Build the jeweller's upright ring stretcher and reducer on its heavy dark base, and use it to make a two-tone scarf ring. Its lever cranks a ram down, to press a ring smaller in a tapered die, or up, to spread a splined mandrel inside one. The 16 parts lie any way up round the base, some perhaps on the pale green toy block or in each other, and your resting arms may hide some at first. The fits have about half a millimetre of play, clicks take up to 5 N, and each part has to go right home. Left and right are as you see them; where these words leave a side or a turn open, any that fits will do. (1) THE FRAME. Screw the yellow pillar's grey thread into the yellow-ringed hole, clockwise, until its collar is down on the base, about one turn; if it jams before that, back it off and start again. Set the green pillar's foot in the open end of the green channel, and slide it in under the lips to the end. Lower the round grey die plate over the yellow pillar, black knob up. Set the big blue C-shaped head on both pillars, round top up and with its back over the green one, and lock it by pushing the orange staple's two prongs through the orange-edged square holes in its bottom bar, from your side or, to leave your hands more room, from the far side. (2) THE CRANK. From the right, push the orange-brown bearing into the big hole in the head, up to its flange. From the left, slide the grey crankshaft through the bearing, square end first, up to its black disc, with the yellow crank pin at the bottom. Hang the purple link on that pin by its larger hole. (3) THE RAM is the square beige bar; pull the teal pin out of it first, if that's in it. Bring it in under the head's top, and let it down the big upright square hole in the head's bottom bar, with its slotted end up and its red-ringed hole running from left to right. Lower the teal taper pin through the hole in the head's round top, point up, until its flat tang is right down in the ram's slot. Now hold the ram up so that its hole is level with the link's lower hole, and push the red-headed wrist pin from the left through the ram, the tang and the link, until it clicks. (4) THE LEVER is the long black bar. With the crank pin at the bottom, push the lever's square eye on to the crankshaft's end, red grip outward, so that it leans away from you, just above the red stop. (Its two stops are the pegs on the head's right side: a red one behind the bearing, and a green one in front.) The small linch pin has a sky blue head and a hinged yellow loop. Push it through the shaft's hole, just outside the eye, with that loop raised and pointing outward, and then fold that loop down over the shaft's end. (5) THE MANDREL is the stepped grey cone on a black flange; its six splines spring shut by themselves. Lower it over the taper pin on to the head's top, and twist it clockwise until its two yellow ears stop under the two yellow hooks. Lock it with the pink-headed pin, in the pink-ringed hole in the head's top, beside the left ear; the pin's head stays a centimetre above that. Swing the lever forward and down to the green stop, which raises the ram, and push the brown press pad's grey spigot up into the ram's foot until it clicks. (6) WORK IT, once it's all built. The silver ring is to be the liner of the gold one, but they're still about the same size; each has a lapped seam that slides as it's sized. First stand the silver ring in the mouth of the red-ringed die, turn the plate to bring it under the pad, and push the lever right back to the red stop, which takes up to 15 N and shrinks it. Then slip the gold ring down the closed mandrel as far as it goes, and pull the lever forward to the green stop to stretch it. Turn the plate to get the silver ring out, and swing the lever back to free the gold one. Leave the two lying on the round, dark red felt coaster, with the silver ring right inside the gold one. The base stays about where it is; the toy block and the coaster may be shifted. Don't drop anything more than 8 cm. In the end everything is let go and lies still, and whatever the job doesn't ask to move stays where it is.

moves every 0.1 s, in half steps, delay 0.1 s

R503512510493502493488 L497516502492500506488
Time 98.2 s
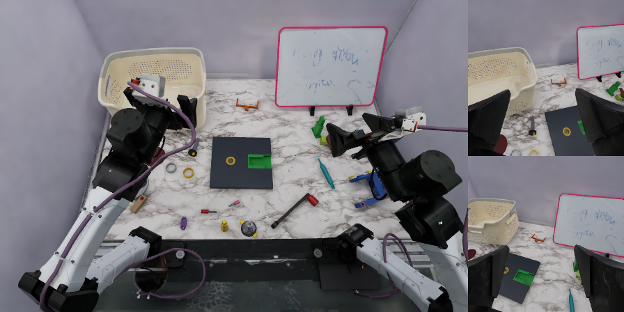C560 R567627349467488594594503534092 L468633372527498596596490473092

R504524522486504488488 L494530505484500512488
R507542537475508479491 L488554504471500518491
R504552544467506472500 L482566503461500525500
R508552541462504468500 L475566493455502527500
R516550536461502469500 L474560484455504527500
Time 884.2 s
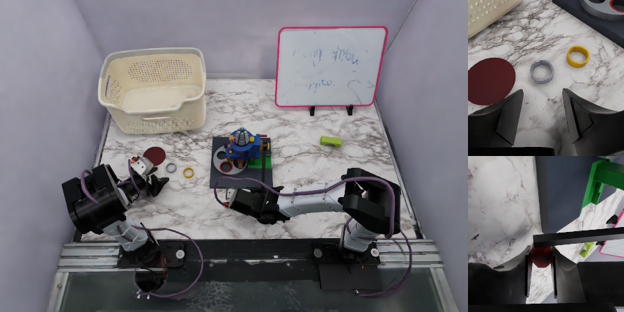C560 R534724343499577564503436577024 L441725363565527571574499433056

R506500501 L517504524
R506500501 L514502529
R506500501 L504498526
R504500502 L501494526
R504500502 L501494526
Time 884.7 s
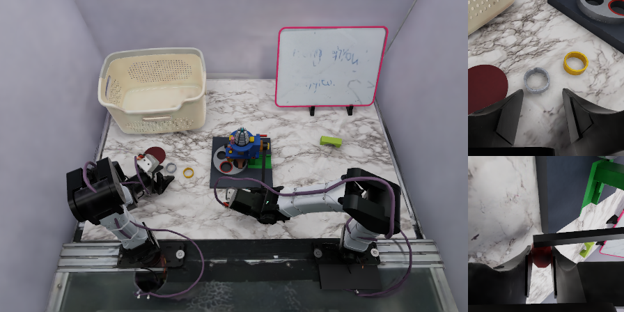C560 R534724343499577564503436577024 L445726366567527569573498431056

R506500501 L503496525
R506500501 L502496520
R507500503 L497496520
R506500501 L497496520
R506500501 L500500520
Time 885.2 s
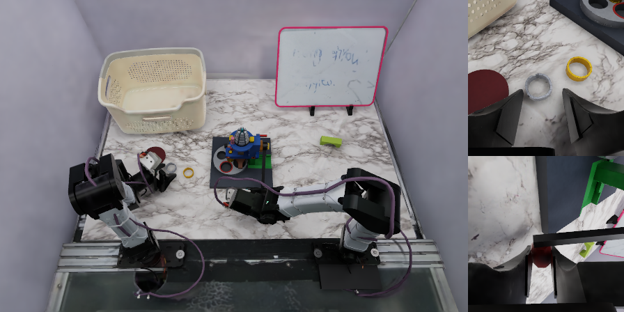C560 R534724343499577564503436577024 L447727368566527570573497432056

R506500501 L502502520
R506500501 L498498518
R504500502 L496494518506498501500
R506500501 L492494513
R506500501 L492494513
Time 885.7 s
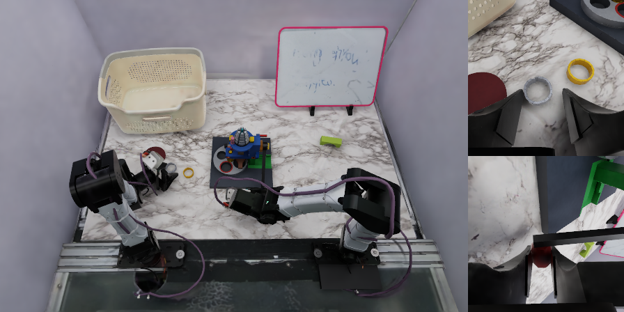C560 R534724343499577564503436577024 L448728369566527570573498432056

R506500501 L493494510
R504500502 L495494511
R506500501 L495494511
R506500501 L495494511
R504500502 L493494510
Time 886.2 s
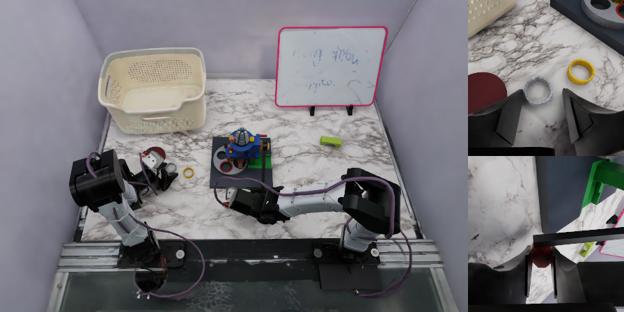C560 R534724343499577564503436577024 L448728369566527570573497432056

R504500502 L494494509
R506500501 L496496508
R506500501 L500498503
R506500501
R506500501
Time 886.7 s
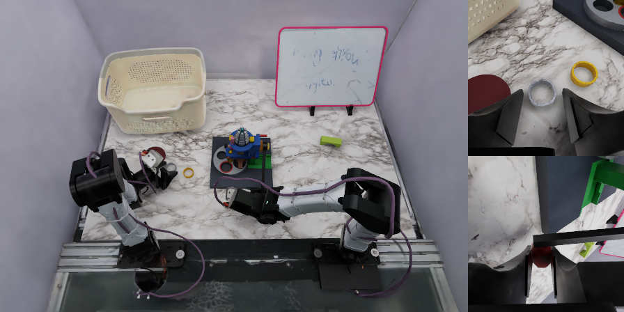C560 R534725343499577564503436577024 L447728370566526571573498432056

R506500501 L500500500501500502495
R506500501 L500498500501500502495
R504500502 L500500500501500502495
R507500503 L500498500501500502495
R506500501 L500498500501500502495
R506500501 L500498500500500500495
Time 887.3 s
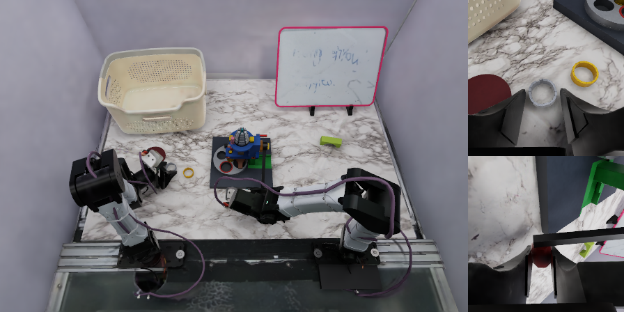C560 R534725343499577564503436577024 L447728370565526571574498432048

R506500501 L500498500500500500495
R506500501 L500498500500500500495
R506500501 L500498500500500500495
R506500501 L500498500500500500495
R506500501 L500498500500500500495
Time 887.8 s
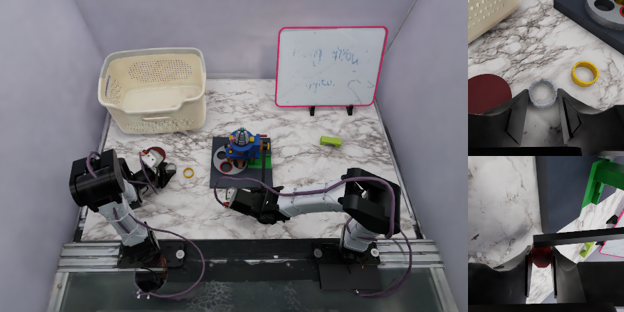C560 R534725343499577564503436577024 L447728370565526571574498433040

R506500501 L500500500500500500495
R506500501 L500500500500500500495
R506500501 L502500499500500500495
R506500501 L502500499500500500495
R506500501 L502500499500500500508
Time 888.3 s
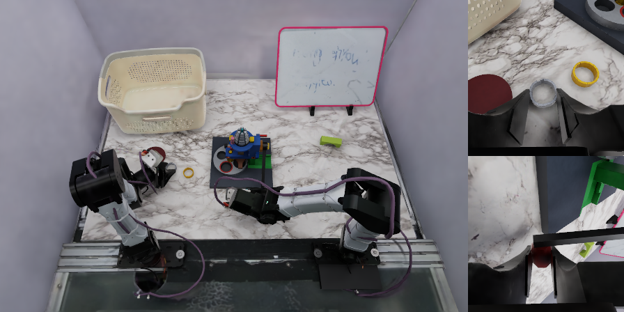C560 R534725343499577564503436577024 L447727370565526571574499433038

R506500501
R506500501
R506500501
R506500501
R504500502
R506500501
R506500501
R506500501
R504500502
R506500501
R506500501
R506500501
R506500501 L499478498
R504500502 L496456498
R506500501 L496460498
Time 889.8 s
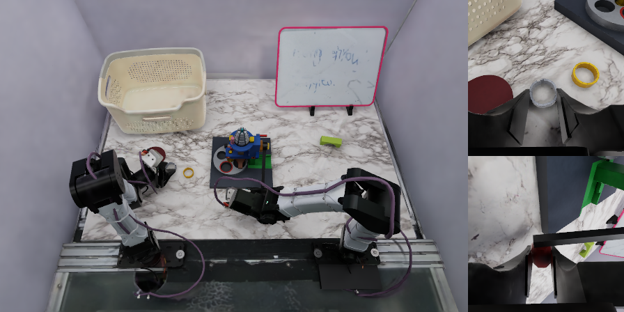C560 R534724343499577564503436577024 L447724371565525572574501433038

R506500501 L499482496
R504500502 L503512493487500495500
R504500502 L503520493487500495500
R506500501 L500516497490500497500
R506500501 L500512500493500497500
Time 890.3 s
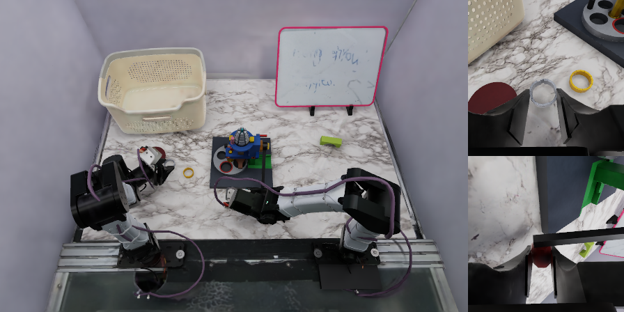C560 R534724343499577564503436577024 L447721370565525572574501433038

R506500501 L498510501493500497500
R506500501 L498506504
R506500501 L496500505
R506500501 L498498504
R506500501
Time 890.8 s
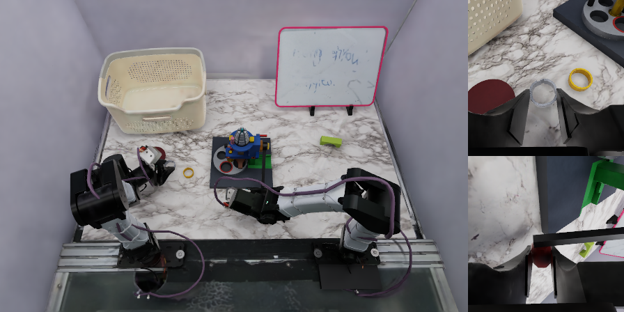C560 R534724343499577564503436577024 L447722370565527571574498433038

R506500501
R506500501
R506500501
R506500501 L519476506503508500500
R506500501 L540456511503514500500
R506500501 L567450514503522500500
R506500501 L584454514503524500500
